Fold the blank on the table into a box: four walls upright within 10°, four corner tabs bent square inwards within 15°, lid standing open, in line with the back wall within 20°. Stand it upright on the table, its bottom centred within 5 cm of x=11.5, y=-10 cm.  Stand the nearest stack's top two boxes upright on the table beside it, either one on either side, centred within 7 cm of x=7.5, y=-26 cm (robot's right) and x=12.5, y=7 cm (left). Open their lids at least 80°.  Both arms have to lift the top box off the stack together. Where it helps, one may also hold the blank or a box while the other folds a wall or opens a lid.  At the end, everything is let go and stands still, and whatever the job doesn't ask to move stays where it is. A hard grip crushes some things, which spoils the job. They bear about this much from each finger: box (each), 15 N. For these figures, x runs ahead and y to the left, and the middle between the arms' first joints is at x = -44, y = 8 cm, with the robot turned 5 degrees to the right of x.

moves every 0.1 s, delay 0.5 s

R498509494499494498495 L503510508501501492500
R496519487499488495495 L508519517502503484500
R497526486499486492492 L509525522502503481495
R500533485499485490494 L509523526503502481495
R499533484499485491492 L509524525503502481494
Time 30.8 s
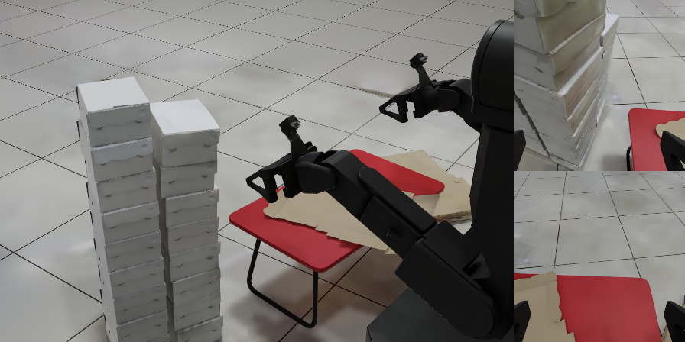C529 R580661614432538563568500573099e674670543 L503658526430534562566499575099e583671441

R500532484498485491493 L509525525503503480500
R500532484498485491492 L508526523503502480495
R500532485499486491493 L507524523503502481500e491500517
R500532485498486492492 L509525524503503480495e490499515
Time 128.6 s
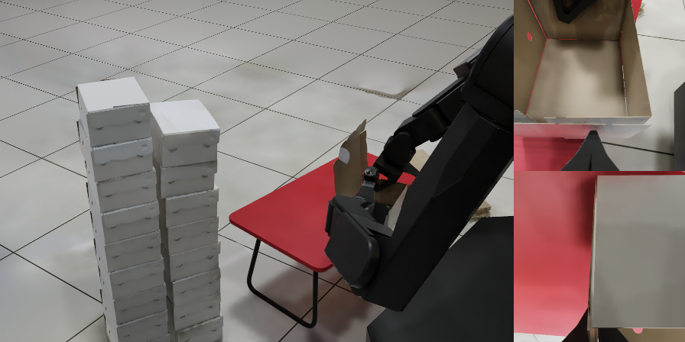C529 R571711596467593517454500411002e642622612 L563708559538559571589499454000e543657452

hold
L501500501
L502500502
R500500500500500500514 L491495492506500498517
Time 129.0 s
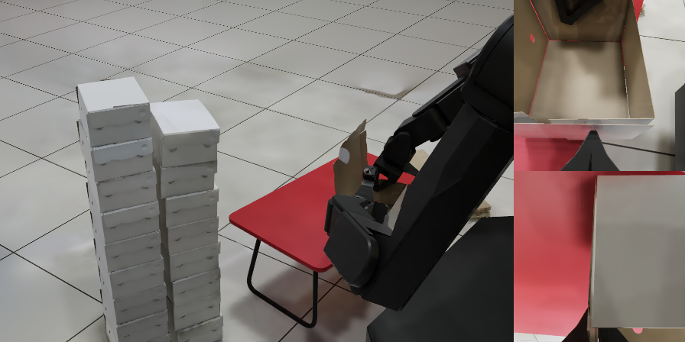C529 R571711596467593517454500411002e642622612 L563708560538559571589499454000e542657452

R500500500500500500513 L481491482511500495517
R500500500500500500510 L476498476506500497514
L465500478506498497521
L467494486511499494520
R506496498 L463493494512498494531
R512492494 L457493500511497495521
R516489490 L470495510509497496521
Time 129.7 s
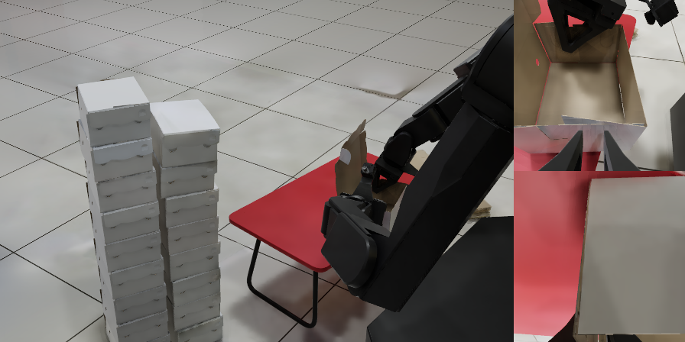C529 R571712596467593517454500411013e642622612 L562704559542548577588499453015e541656451

R519490490 L484499517506498497510
R513495492499499500495 L503502522503499498506
R507498494499499500495 L513501527502500499500
R503500498500500500495 L517501525
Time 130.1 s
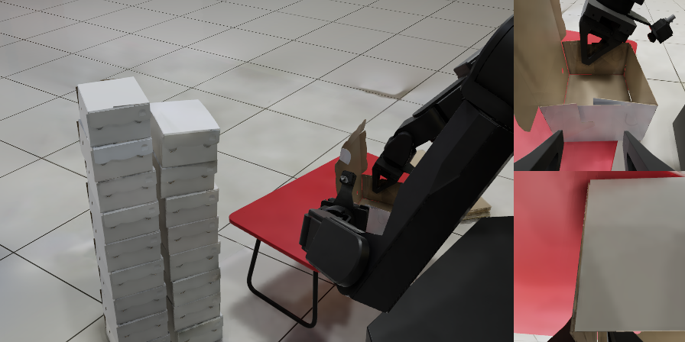C529 R572711595467593517454500411013e642622612 L553699556546528584588498452048e537653448

R503500499500500500495 L513503521500501499500
R503500499 L509503514
R503500499 L507504504
R502500500 L509504495
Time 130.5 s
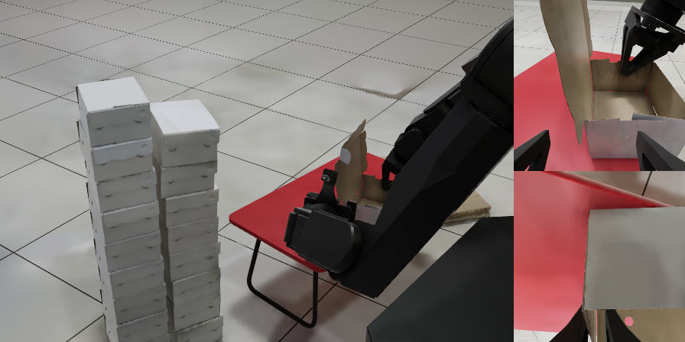C529 R576708593467593516454499411009e646621613 L547697563545519587589499455063e535652455

R502500501 L511504492
R501500501500500499506 L513501491
L510501492
L508501492
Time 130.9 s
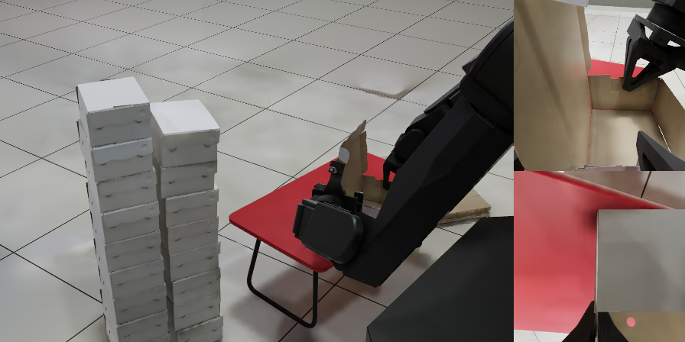C529 R576708592467593516454499411002e646621613 L551697571545517588589499454063e537653462

L506500492
L507501491
L504502491
L500502492
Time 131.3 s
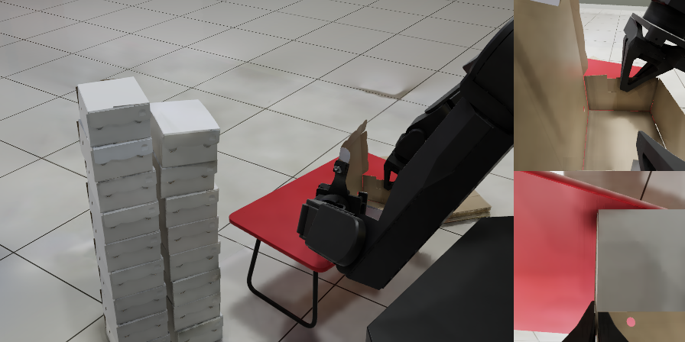C529 R577708592467593516454499411002e646621613 L554697571545518587589499454063e538654462

L496502494
L493502495
L491503496
L493504495
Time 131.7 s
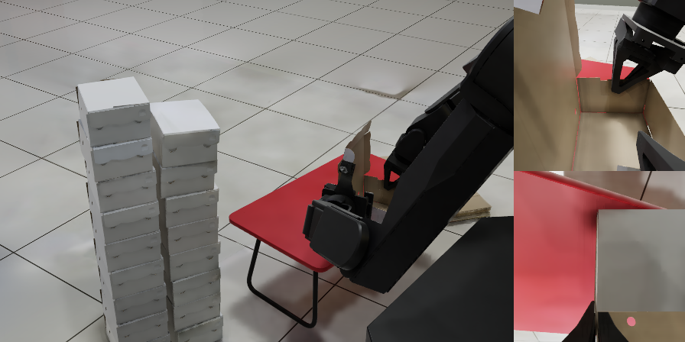C529 R577708592467593516454499411002e646621613 L557697570546517587589499453063e539655460

L493505495
L494503496
L494503496
L495503496
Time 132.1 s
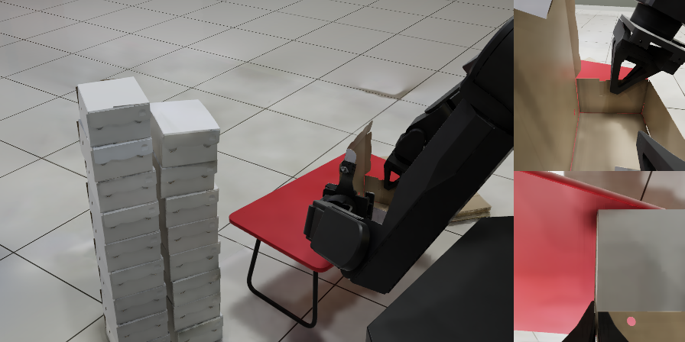C529 R577708592467593516454499411002e646621613 L557697570546517587588499453063e540655460

L495503495
L495502496
L496502496
L497501497
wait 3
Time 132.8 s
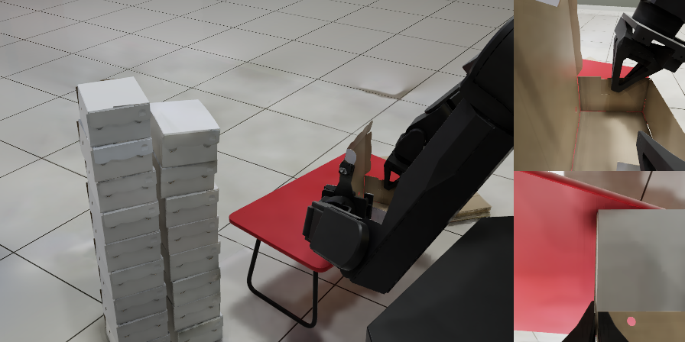C529 R577708592467593516454499411002e646621613 L556698570546517587589499454063e539655460

hold
L493500487499500501500
L485499475497500502500
R500500500500500500519 L481499467493500505512
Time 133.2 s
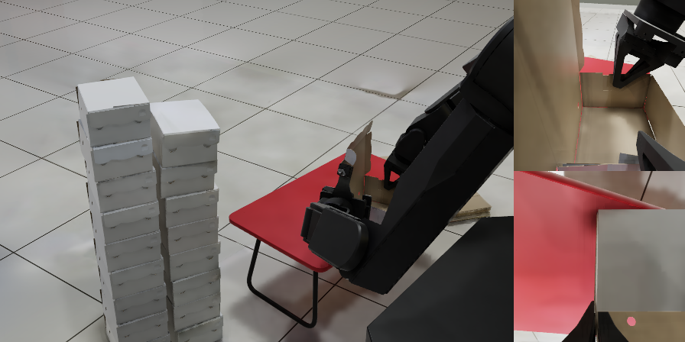C529 R577708592467593516454499411002e646621613 L555698569545518587589499454063e539655459

R500500500500500500519 L486497469491499506512
R498498501500500501514 L498494482496500503507
R497498501 L505493488494501504514
R498498501 L506496487487501507513
R494501503 L506493485487501508520
R490504505 L505492487490501506514
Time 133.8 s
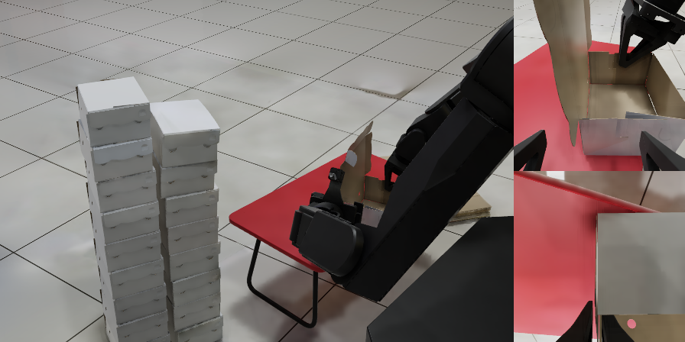C529 R578708592468593516454499411006e646621613 L549699561544526586589500454068e536652453

R490505509 L506492492493501504508
R490503505 L505494496497501503500
R490501504 L504496499
R489501504 L504498499
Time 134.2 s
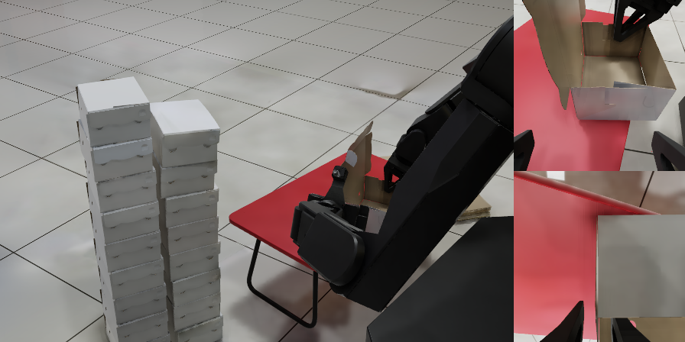C529 R578709592468593516454499411019e646621613 L548700552541547578589499454089e535651445

R488501505 L503499499
R488501505 L503499499
R488500505 L503499500
R490499505 L502500500
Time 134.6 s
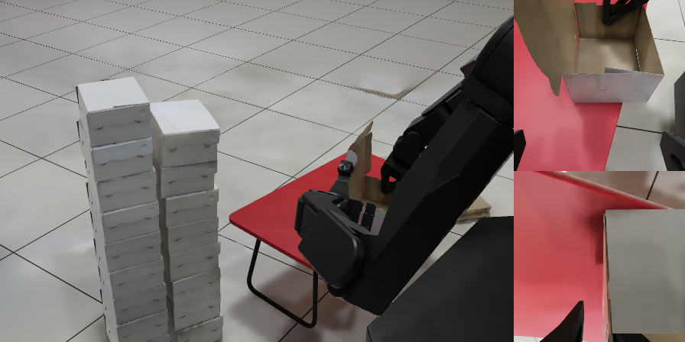C529 R576711594468594516454500411019e645621613 L548698549539556573588500453099e534649442

R492498503500501501495
R493497501500501501495
R494497501500500501492
R494498500500500501494
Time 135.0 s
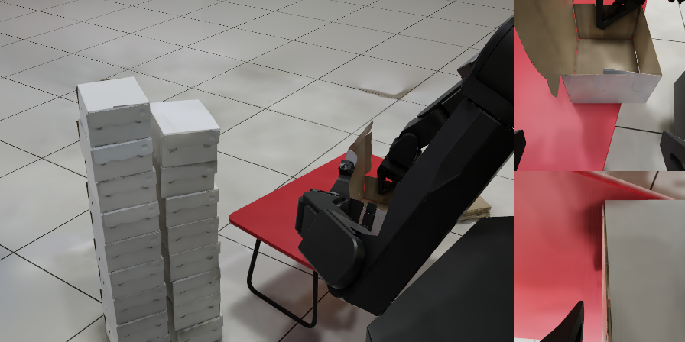C529 R574712595468593516454500411019e643622612 L549698549539556573588500453099e534649442

R494498501500500501495
R495498500500500501495
R497498501500500501495
hold
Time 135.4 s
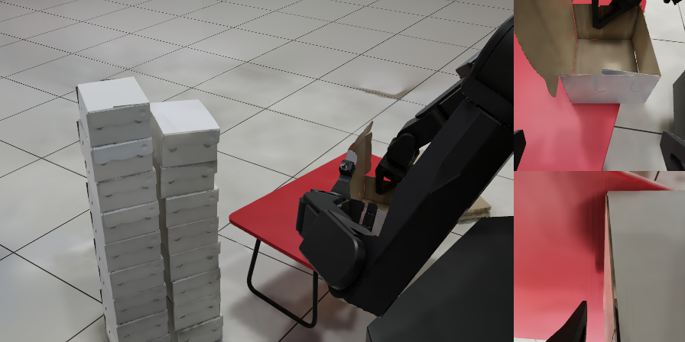C529 R574712596468593516454500411014e643622612 L549698549539556573588500453099e534650442

hold
hold
R500500501500500500506
hold
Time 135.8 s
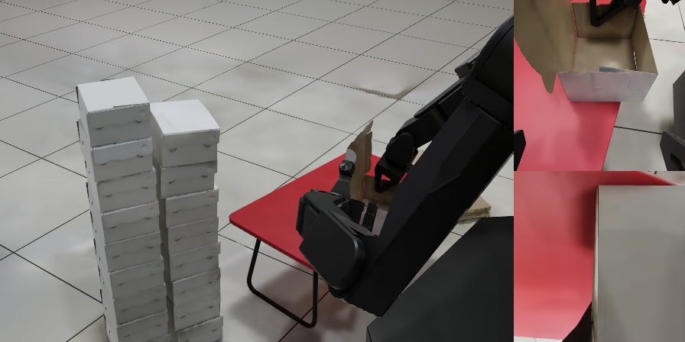C529 R572712596468593516454500411002e642622612 L549698549539556573588500453099e534650441

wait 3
R498499502 L494489492500497500500
R497499503 L486479484500495499500
R495499504 L480473476501495500500
R491500506 L475474476501494502500
R488500507 L480473477501495502500
R485499510501499500500 L483473478501496501500
R484499513 L481472478501495501500
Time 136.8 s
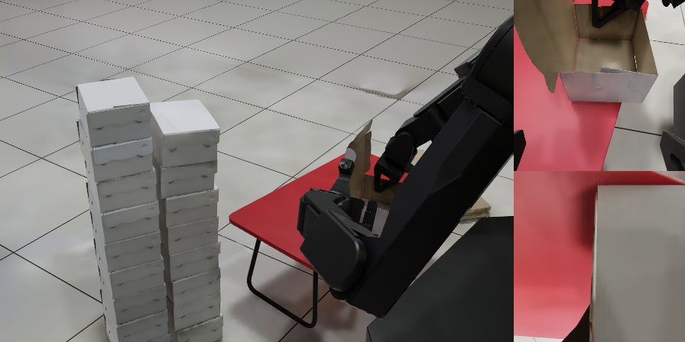C529 R572712596468593516454499411002e642622612 L549697549538556574589499455099e534650441

R483500515 L479473477501494501500
R483501516501499500500 L482473476501495501500
R481501518 L481474477500495501500
R480501520501499499500 L480473478500495501500
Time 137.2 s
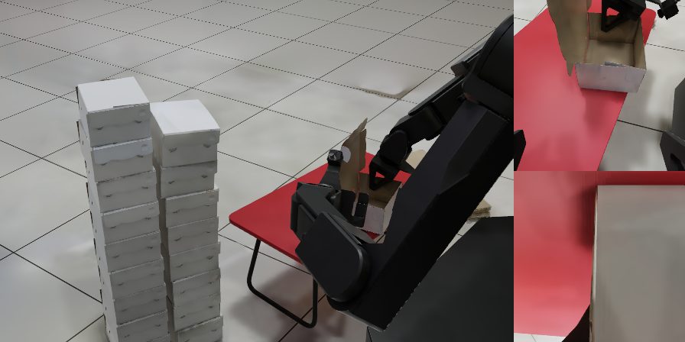C529 R569711598467593516455499411002e640621612 L541686540532555577593499463099e533644428

R480502520 L479474478500495502500
R479501521501499500500 L478475479500495502500
R480503521 L476476481500494501500
R480502523501500499500 L474476482501494501500
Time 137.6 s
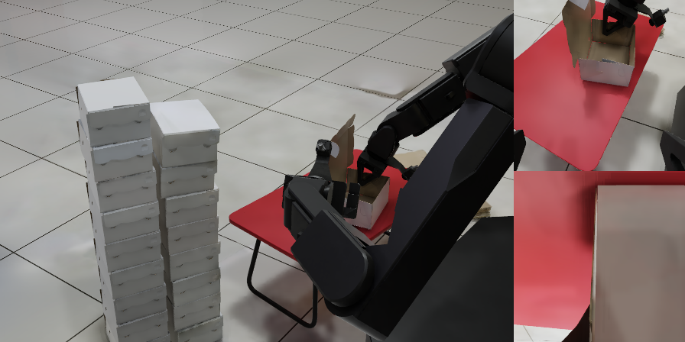C529 R562711603467593515456499410002e636619611 L534676532526554580595499470099e532638419

R480501522 L471479483501494501500
R479501522502500499500 L468481485500493501500e499485488
R480501521501499499500 L466481487500493501500e499487490
R482502521 L464482488500492501500
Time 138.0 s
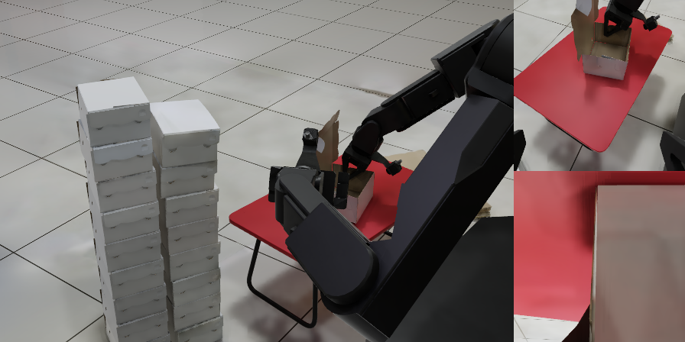C529 R553711610466593514459498409002e628618610 L525665524519553583598499479099e531629410

R484501522 L460486487499492501500
R486502521502501499500 L458485488500492501500
R487501518 L457484489500491501500
R488501516 L456481489501491502500
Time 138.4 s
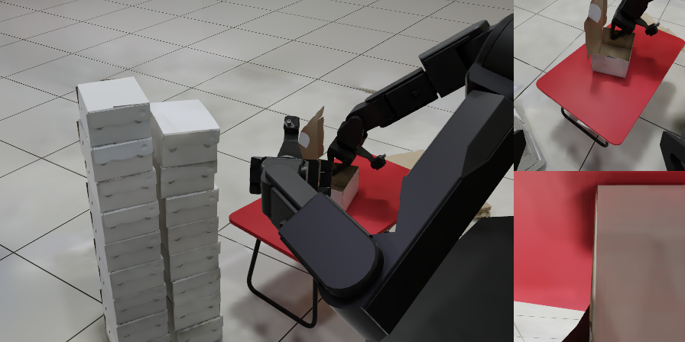C529 R544711616466593513461498408002e620617606 L516656518512551585599499486099e530622404

R490501515501500500500 L457481489501491502500
R493502512 L456482489500491501500
R497502511 L457481489500491501500
R498501509 L456480488501491501500
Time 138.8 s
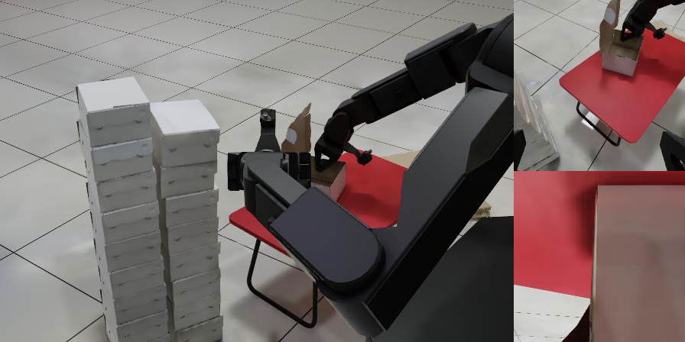C529 R537711622466593512463499407002e612617601 L505651514505550586600498495099e529618402

R499501504501501499529 L457480487501491501500
R500501501501501499529 L456481487501491501500
R500501499500500499520 L457480488501491501500
R500501498 L470486491500494501500
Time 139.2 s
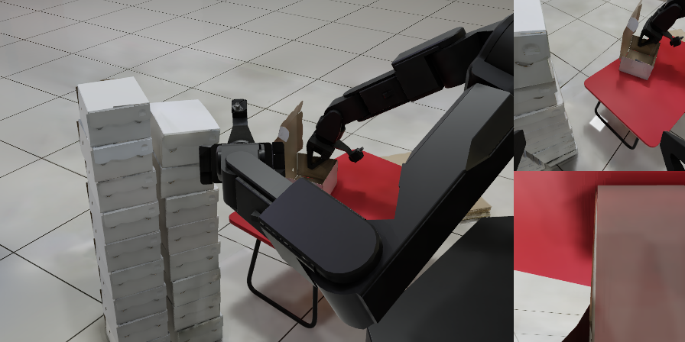C529 R533712626465593512464499407002e605618596 L491644511497549587600498505099e528615402

L484493494500497501500
R504487497500499500506 L493498496
R508473494500499500506 L494498496
R507473493499496501500 L494498496
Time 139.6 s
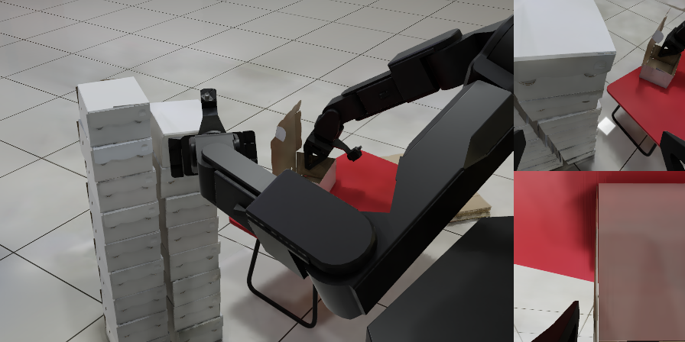C529 R532712628466593513463500407027e603618594 L478638508488548587599498515099e526612402

R508473491499497501508 L494498496
R509473483499498500508 L495498497
R505477479497496501505 L497498499
R500482477498498501509 L498499500
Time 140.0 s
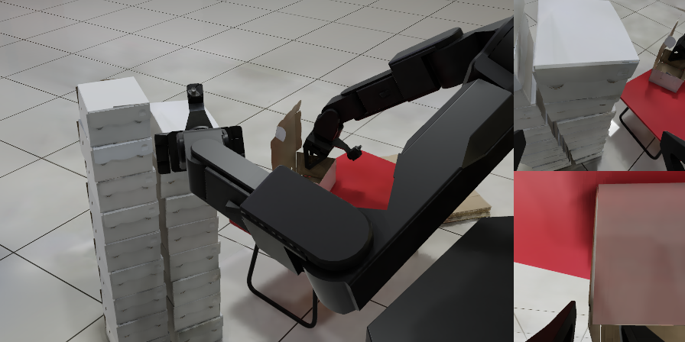C529 R533709627467593515461501408032e604616596 L474635507485548587598499517099e525611403

R496489470499499500509
R494490460498497501506
R490493460
R486496461
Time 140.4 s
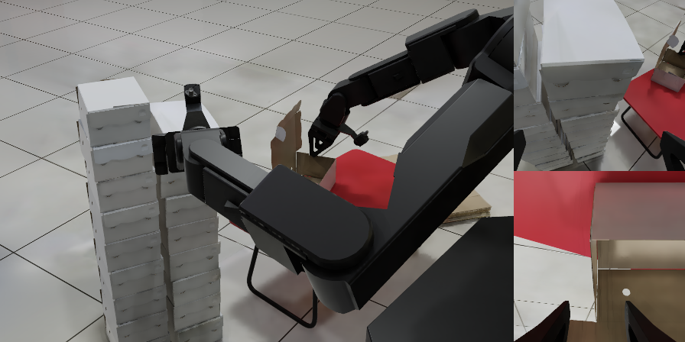C529 R535698625466593514462500407040e614610606 L473635506484548586598499518099e525611403

R485499463
R487500467499497500500
R491502472
R495504479
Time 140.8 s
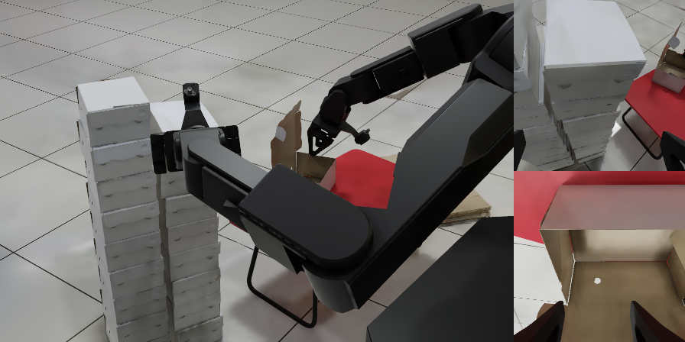C529 R534694617466593514462500408048e616608608 L472635506484548586598499519099e525611403

R495504478
R494504477
R495504480
R498504484
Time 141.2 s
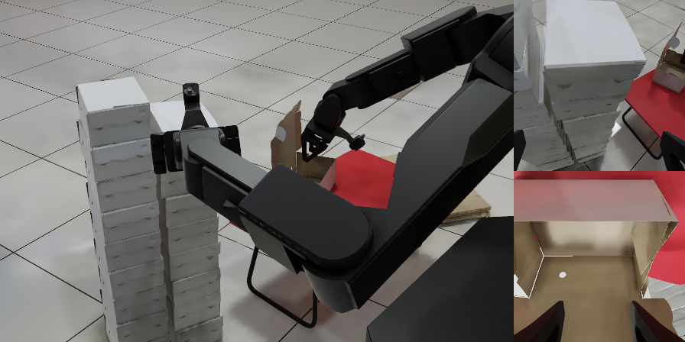C529 R529692605465593514462500407048e611608605 L472635506484548586598499519099e525611403

R499505486
R499505486
R499506484
R500506485
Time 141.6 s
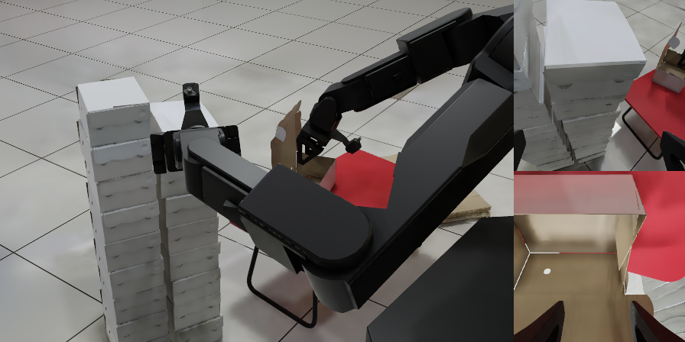C529 R526692600465593515462501408048e609609603 L472635506484548586598499519099e525611403

R502506488
R503507489
R503507491
R503507491
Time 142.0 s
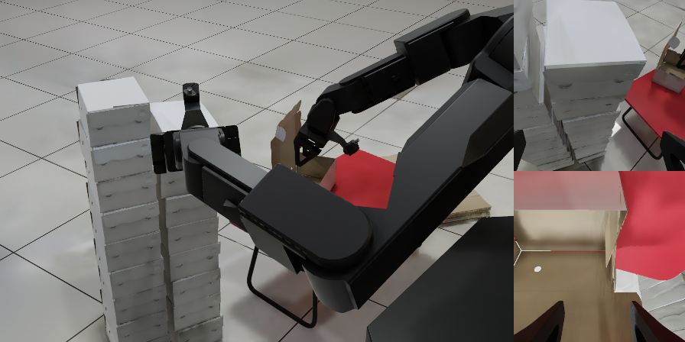C529 R525691598465592515462501408048e607609602 L472635506484548586598499519099e525611403

R503507491
R503507491
R503506492
R502503495
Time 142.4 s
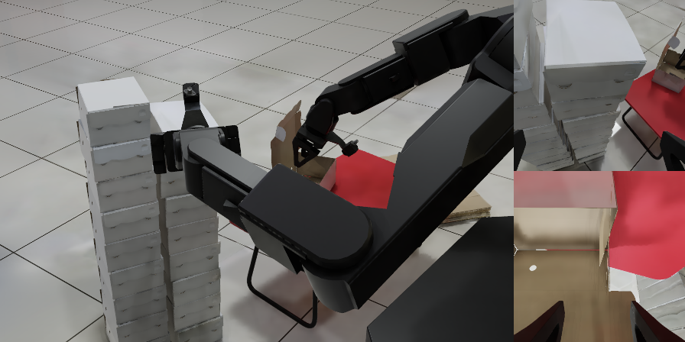C529 R524691597465592515462501407048e606609601 L472635506484548586598499519099e525611403

R501501498
hold
hold
hold
R503493496494506500500
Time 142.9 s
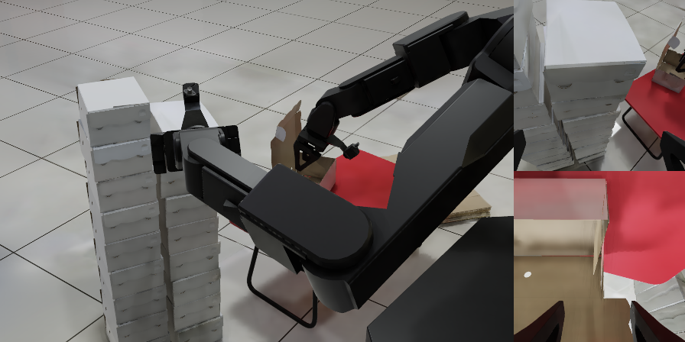C529 R525693595465593514463500407048e606610601 L472635506484548586598499519099e525611403

R506486492488512500500
R505480491486513502500
R508478496487514502500
R512481500487516501500
R510481497486515501500
R508481495486514502500
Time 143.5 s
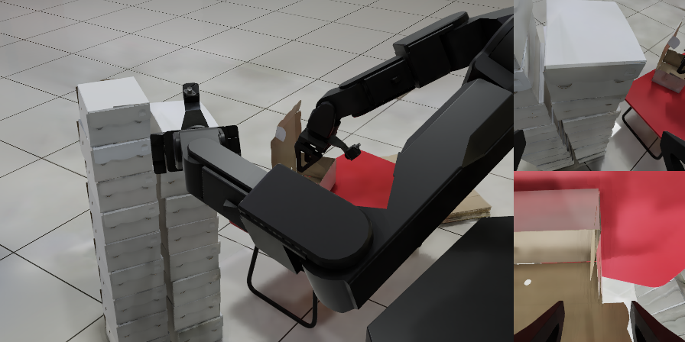C529 R526692592467594510458495409048e607610601 L472635506484548586598499519099e525611403

R507480497487515502500
R507481499487515501500
R506481499487515501500
R504481500487515502500
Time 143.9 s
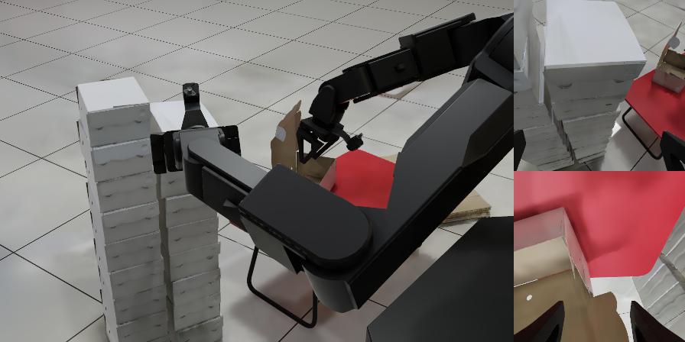C529 R528685587468595498441479422048e611611604 L472635506484548586598499519099e525611403

R504482500486515502500
R504483501487516501500
R503483501487516501500
R500482498486515502500
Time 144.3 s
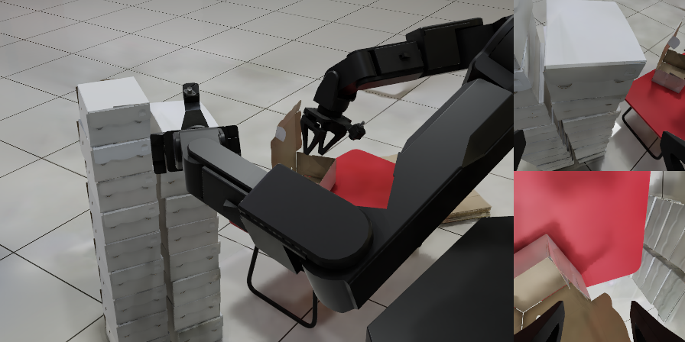C529 R531678583467593486427465441048e616614605 L472635506484548586598499519099e525611403

R499483497486515502500
R496482493486514502500
R494482491485514503500
R494481493485515503500
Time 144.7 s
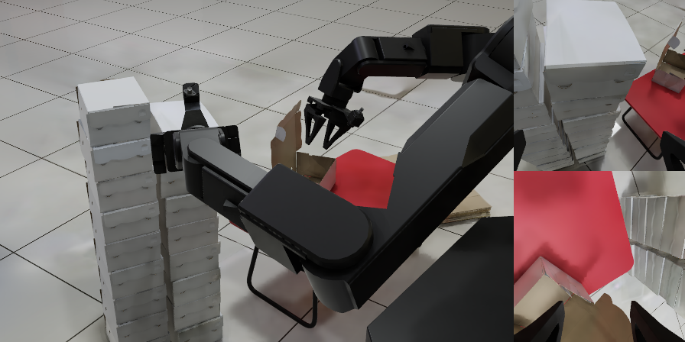C529 R532672580463590476417456465048e620620605 L472635506484548586598499519099e525611403

R495483494485515502500
R494482493485514502500e500521482
R494481492485515503500
R497486504487517501500
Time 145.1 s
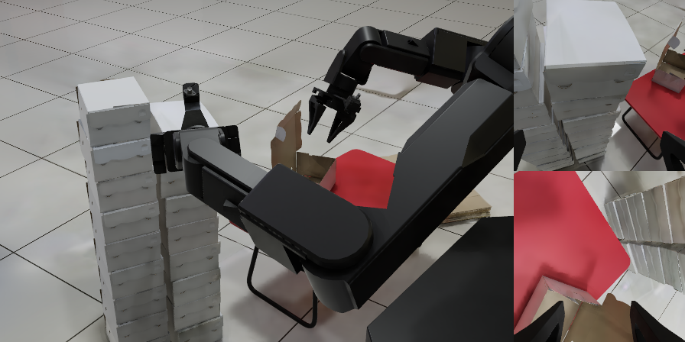C529 R533666579457585468412452492048e623629601 L472635506484548586598499519099e525611403

R500493505485517499500e506518485
R498495500484516498500e501520479
R496494499485516498500
R494491496484516499500
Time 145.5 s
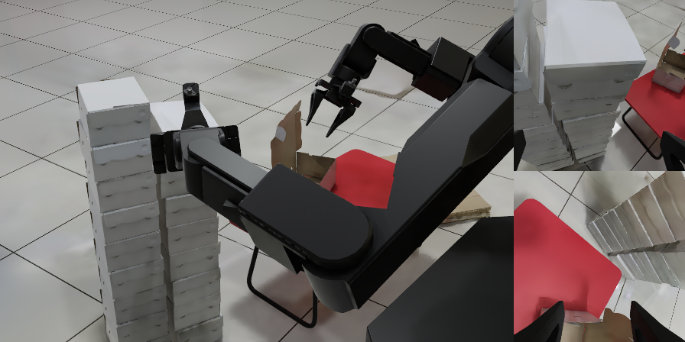C529 R531658573448576461415451518048e623639593 L472635506484548586598499519099e525611403

R496493496486515499500e513506501
R494490494487514499500e511506499
R496489493490512499500
R489486492488515500500
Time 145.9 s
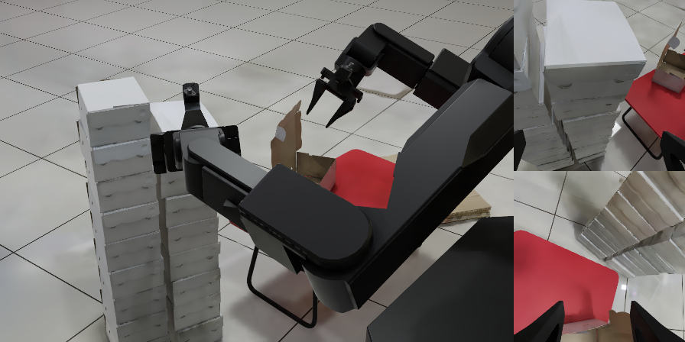C529 R531652572440568459421457544048e624645587 L472635506484548586598499519099e525611403

R482482483486514501500
R475479474488510503500
R472481478492508502500
R472486483494508501500e480497488
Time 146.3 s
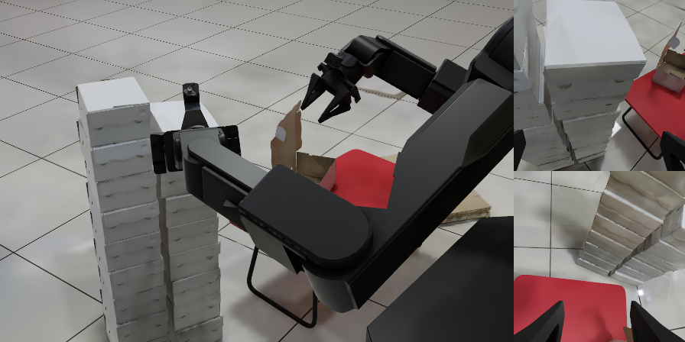C529 R527647569432560458432471568048e625649583 L472635506484548586598499519099e525611403

R482491490495505500500e490494500
R482495489498504499500
R474488489496507500500
R469484481495506501500
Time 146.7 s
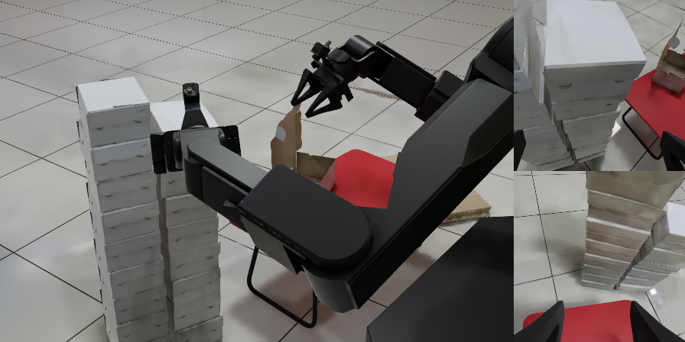C529 R520641562425554461446484582048e621653574 L472635506484548586598499519099e525611403

R477488485496503500500e484488504
R483494492497503499500e491487513
R486499499500504498500
R486501502499505498500
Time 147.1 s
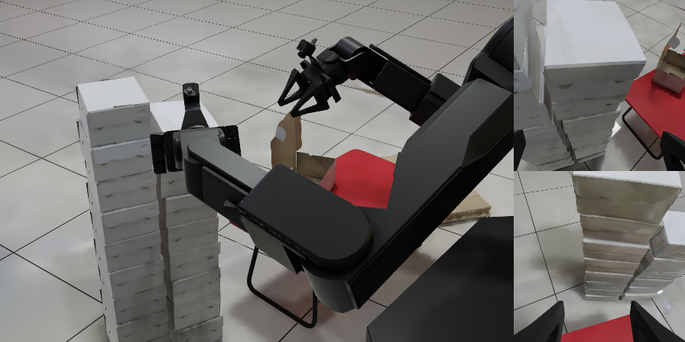C529 R512638556422551464454491588048e616652570 L472635506484548586598499519099e525611403

R486499499499504498500e492489509
R487495495e492487512
R491496498501501500500
R493501506500503499500
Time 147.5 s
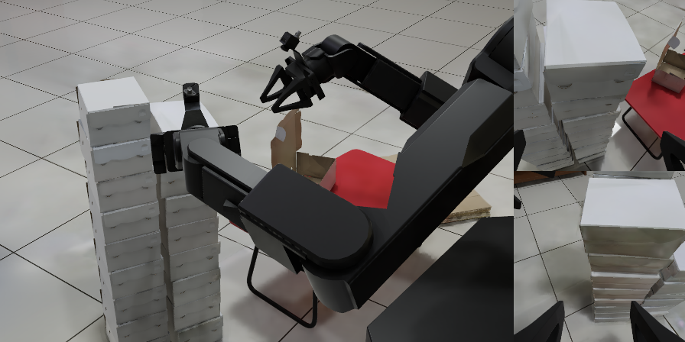C529 R504632547419546464458496590048e609649567 L472635506484548586598499519099e525611403

R493503505499503498500e498491512
R492501504499503498500e497488515
R493500502
R496503510501502499500
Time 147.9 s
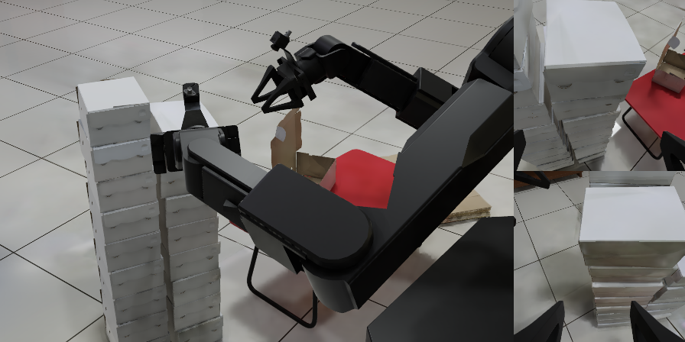C529 R499631544418546466460498592048e606647568 L472635506484548586598499519099e525611403

R497505511
R498505511e502494511
R499504511501502498500e502494511
R500504512503502498500
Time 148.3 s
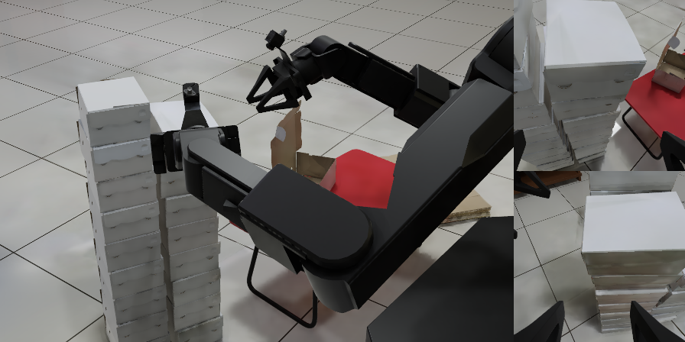C529 R497630542418545466462501593048e605644570 L472635506484548586598499519099e525611403

R499502513502503499500
R499502510
R499502507
R500501505
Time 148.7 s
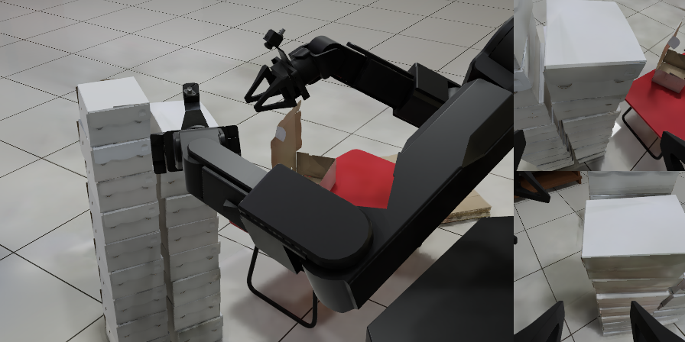C529 R496630541417544465462502593048e605644571 L472635506484548586598499519099e525611403

R500501502
hold
hold
hold
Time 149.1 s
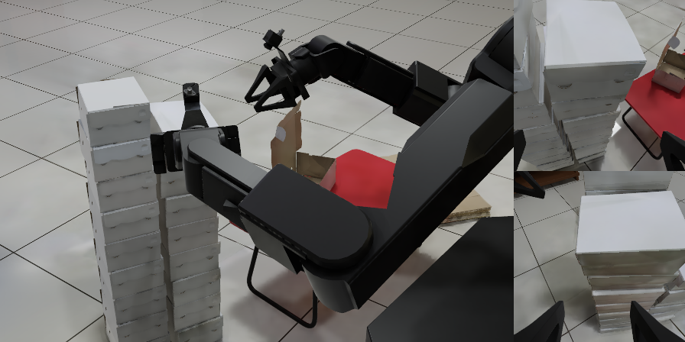C529 R496630543417546467463501593048e605643572 L472635506484548586598499519099e525611403

hold
R492508499499499502496 L498511509505500501500
R485516497499499504500 L495522518509500502500
R485523497499499501500 L497529521509499499500
R483525492498498501500e494491505 L497524523507500498500
R480524491498497503500e491488505 L494517521504500499500
R487520493499497501500 L494511516503499499500
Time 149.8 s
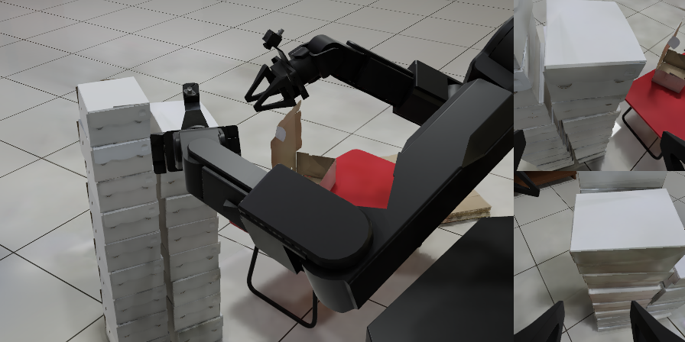C529 R495630544417545468465501593048e605643573 L472635506483546587598501518099e525612404

R488518498 L497506517
R485511492498499501500 L496506517
R487506491e489487502 L497503516
R489500484e488486501 L500503515
